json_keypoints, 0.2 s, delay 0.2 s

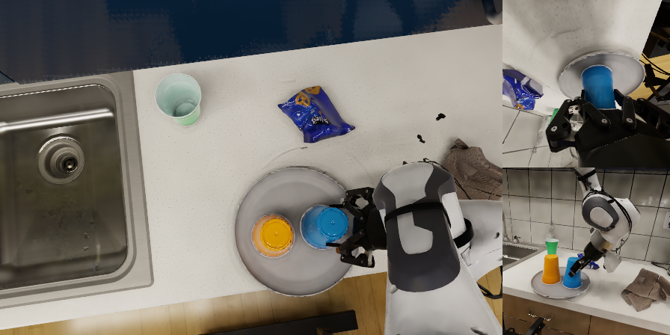R 454 -141 69, 14 54 -83, -97 26 1, 69. Camera 441 23 907, 18 -3 -98, -14 -99 0
{"arm": {"points": [437.0, -205.0, 169.0, 496.5, -152.2, 68.7, 410.8, -129.1, 69.3]}}

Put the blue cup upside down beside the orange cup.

{"arm": {"points": [439.5, -206.1, 166.9, 499.7, -153.9, 66.5, 412.7, -130.4, 67.0]}}
